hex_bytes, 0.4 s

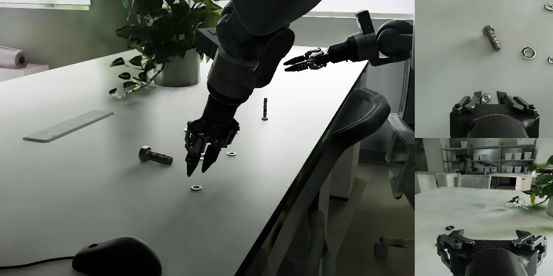R 206 217 1304, -95 29 12, 12 1 99, 103. L -17 320 812, -28 89 36, 78 0 62, 31. Camera 355, 0 31 95, 100 0 0

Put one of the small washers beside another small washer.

80080080080080080000079B7C98467FD80C814B58
